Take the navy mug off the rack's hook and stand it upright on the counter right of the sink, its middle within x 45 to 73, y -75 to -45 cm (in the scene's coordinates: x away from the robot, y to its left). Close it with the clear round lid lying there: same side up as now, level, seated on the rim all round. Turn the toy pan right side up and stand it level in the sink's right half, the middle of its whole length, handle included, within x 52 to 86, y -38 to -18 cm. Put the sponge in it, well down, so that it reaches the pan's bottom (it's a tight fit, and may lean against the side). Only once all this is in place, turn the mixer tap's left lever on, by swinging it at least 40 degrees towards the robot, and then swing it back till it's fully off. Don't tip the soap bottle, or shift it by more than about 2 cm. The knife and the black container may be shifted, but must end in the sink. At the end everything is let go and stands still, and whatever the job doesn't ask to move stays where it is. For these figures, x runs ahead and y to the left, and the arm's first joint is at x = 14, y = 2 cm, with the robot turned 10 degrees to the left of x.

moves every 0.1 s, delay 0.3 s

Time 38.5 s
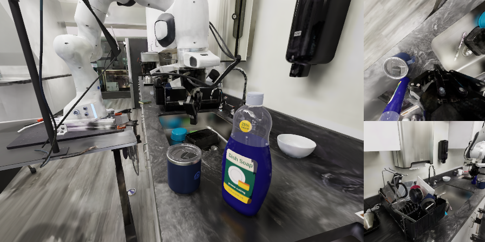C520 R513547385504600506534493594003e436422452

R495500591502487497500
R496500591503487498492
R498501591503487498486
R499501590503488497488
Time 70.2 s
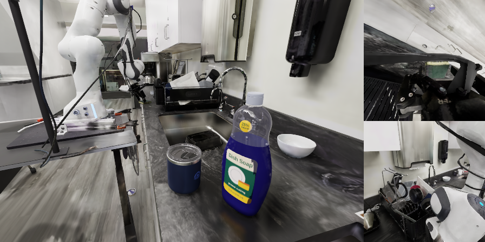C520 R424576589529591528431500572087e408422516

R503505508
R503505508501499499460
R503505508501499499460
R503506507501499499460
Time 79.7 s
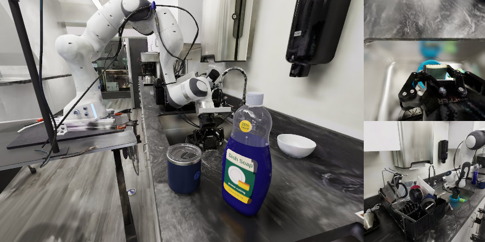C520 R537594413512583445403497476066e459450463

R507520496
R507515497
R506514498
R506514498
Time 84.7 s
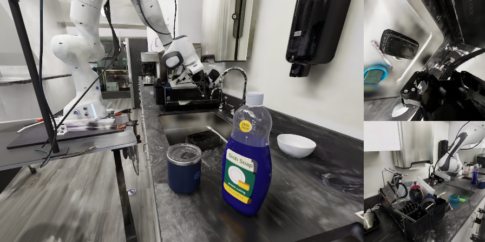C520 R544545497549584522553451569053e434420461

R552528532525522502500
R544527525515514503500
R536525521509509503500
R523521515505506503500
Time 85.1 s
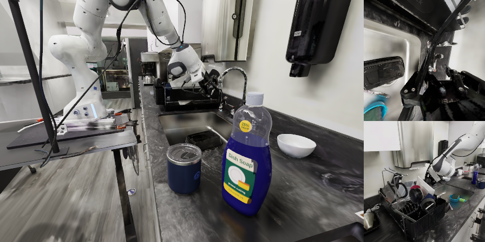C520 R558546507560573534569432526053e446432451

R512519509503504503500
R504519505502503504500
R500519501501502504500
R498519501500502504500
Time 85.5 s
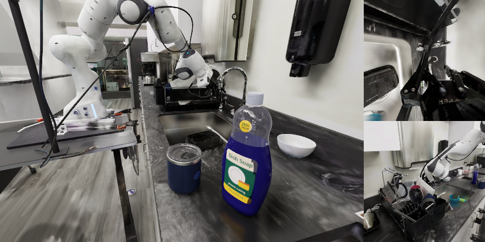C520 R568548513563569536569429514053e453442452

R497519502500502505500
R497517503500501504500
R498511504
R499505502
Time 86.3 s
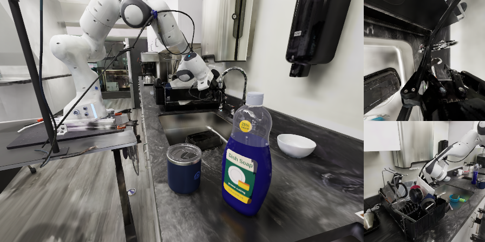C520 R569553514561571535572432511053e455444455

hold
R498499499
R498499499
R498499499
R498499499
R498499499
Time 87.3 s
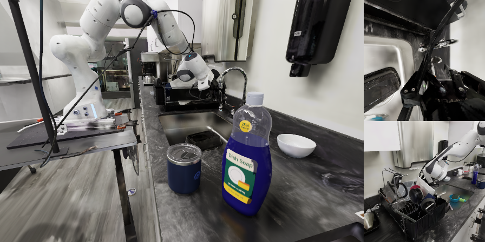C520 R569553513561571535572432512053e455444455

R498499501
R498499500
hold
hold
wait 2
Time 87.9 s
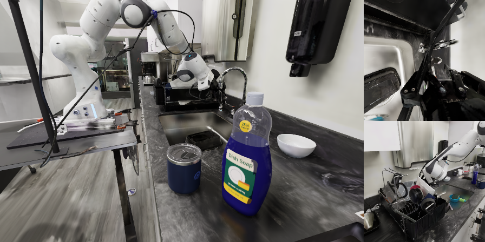C520 R569553514561571535572432512053e455444454

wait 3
R505503505501496499500
R510505509501493498500
R516509514502489498494
R523514517503487497494
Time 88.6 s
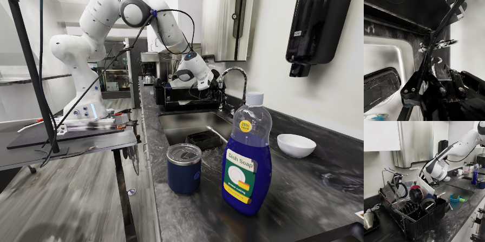C520 R569553513561571535572432512053e455444454

R528519517503491497500
R530524515502495497500
R528525515502498497500
R525523516501499497500
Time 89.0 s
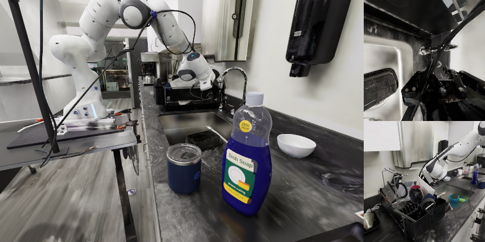C520 R570553517557571542571432519047e455446452

R520519512
R517514507
R509511500497498497500
R502509496494497496500
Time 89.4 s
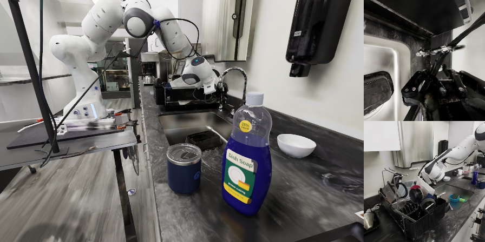C520 R575558520557569545569431519047e458453452

R495509492491496495500
R489508489489496495500
R484506485487496494500
R481505482486495495500
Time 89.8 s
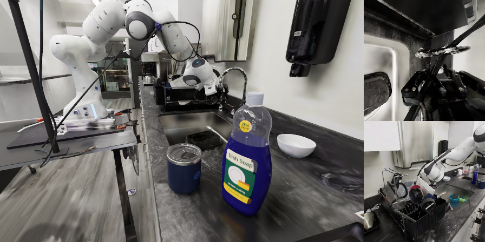C520 R575559521557569545568430522047e459454453

R480505479485495494500
R480505476484494494500
R482505474482494494500
R484504473481493493500
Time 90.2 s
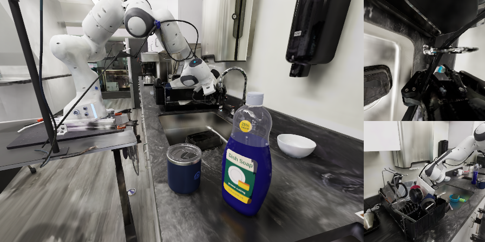C520 R572560518558571541564430531047e458452454

R486504473481493494500
R488504473481493494500
R490504476484494495500
R492503480486494495500
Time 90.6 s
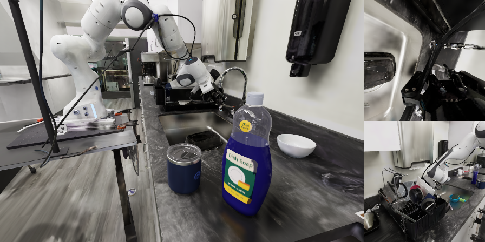C520 R568560511559573533558432545047e456446455

R494504487490496496500
R495504492493497497500
R497504497496498498500
R497504499497498498500
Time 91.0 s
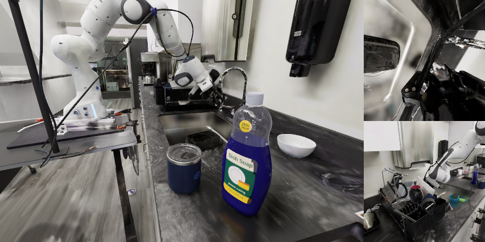C520 R566560505561575526553437557047e454442459

R497504499497498498500
R497504500497498498500
R498505500
R497505501
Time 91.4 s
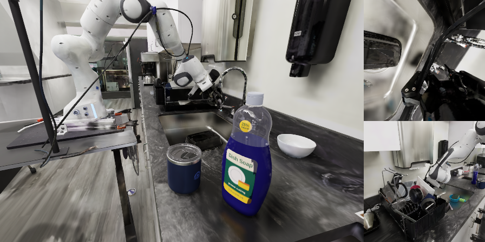C520 R565559503561575525552438559047e454441460

R498504501
R498504501
R499503501
R500502500
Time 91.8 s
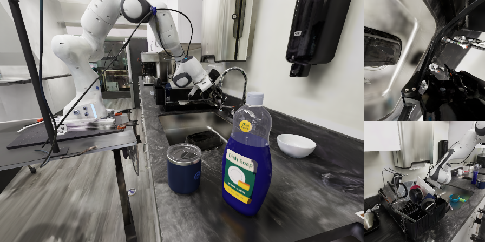C520 R565560503562575524549439562047e454442460

hold
hold
hold
R504491499501501501500
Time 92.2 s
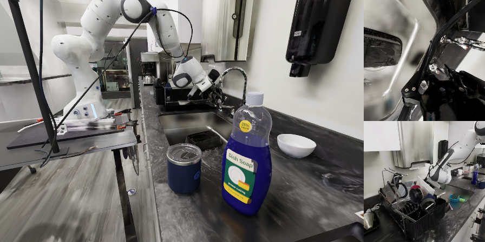C520 R564560503562575524550439562047e454442460

R507481498501502501500
R510473498501503502500
R512466498501504502500
R511469500501503501500
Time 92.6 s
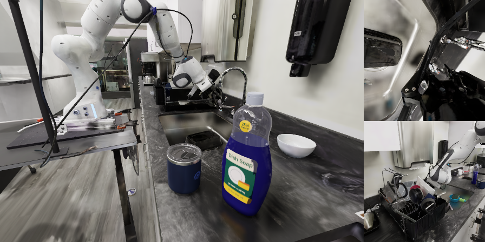C520 R564560503562575524550439561047e454441461

R509475503
R508485511502502500500
R507493516504503501500
R509496523509506502500
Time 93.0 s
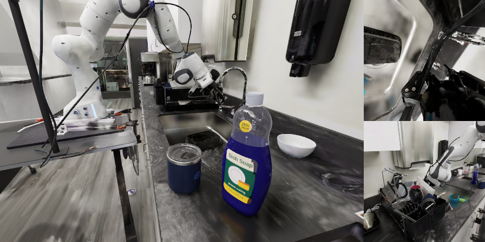C520 R566555502561576522552440560047e452437463

R514496528513508503500
R522496531520512504500
R528497532525515505500
R533497530527517506500
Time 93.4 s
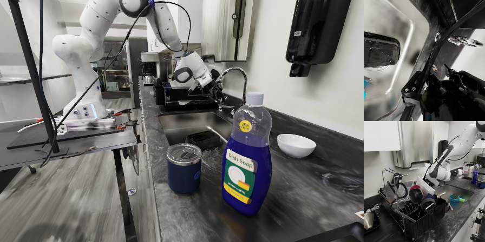C520 R565554505561576523555439556047e451437464

R537498526527518506500
R538498521525518505500
R538497518523517504500
R536496515520515503500
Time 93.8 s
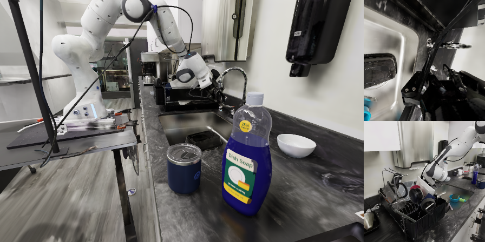C520 R569555512560574529565433535047e454441463

R534495512517512502500
R532494510514509502500
R531493508511507501500
R530492507508505500500
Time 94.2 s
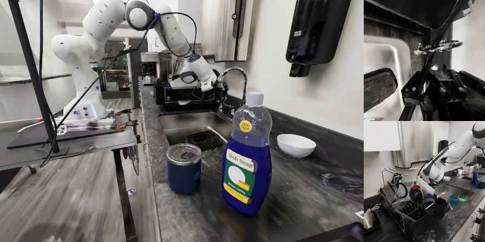C520 R575556517561572533572432513047e457447462

R529492508507504499500
R525492507505504499500
R525491507505503498500
R525491507504503498500
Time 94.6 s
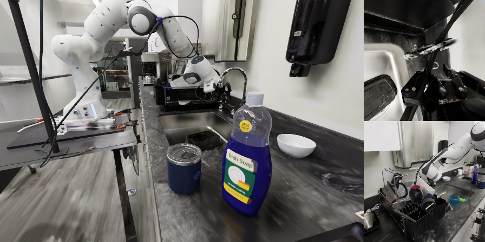C520 R579557518561571535574433504047e459451462

R524491507504503498500
R524491507504503498500
R524491508504502497500
R524491508504502497500
R524491508504502497500
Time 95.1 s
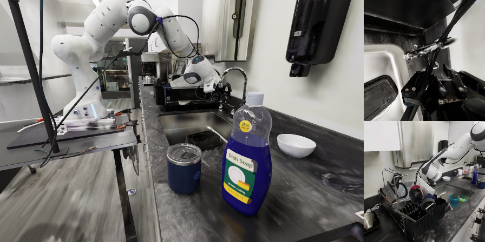C520 R579557518561571535575434503047e459451462

R524491508504502497500
R524491508504502497500
R524491508504502497500
R524491508504502497500
R518490505502500497500
R512489503500498496500
R504487501497496495500
R496486498495494495500
R485485493495494495500
R476485489496495497500
R473484486498497498500
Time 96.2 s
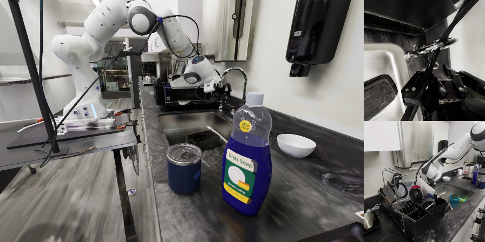C520 R579557518561571535574433505047e459450462

R474483485498498498500
R483483490
R491484495
R498485498
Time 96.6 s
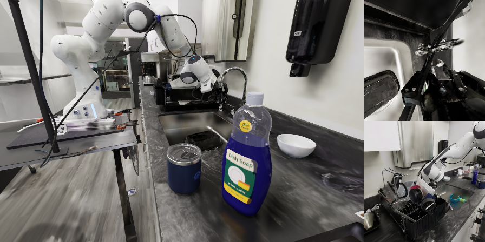C520 R572557515560572535574433510047e457448458

R502485500500499497500
R504485500500499497500
R504488499
R503492498
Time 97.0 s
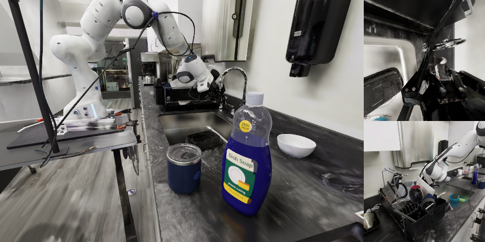C520 R568556514560572535574433511047e455445455

R501497499
hold
hold
hold
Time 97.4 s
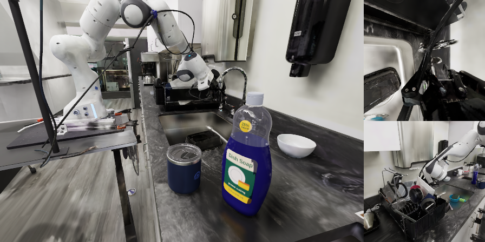C520 R569553513561571535572432512047e455444454

hold
hold
hold
hold
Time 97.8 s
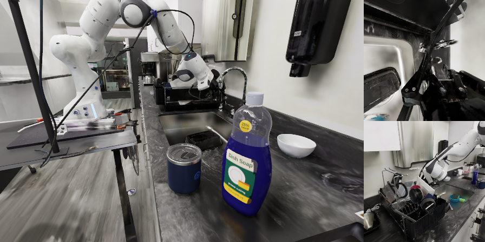C520 R569553513561571535572432512047e455444454

hold
hold
hold
hold
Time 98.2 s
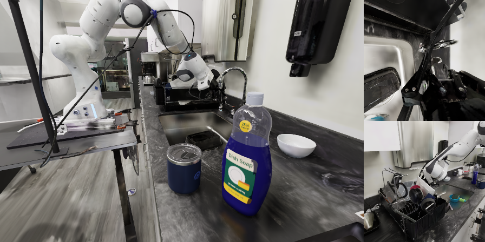C520 R569553513561571535572432512047e455444454

hold
hold
hold
hold
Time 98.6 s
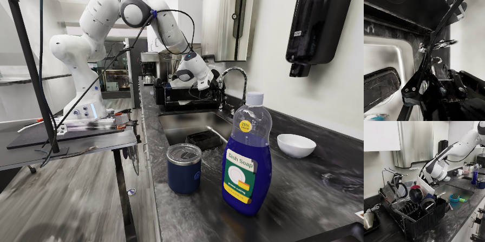C520 R569553513561571535572432512047e455444454

done
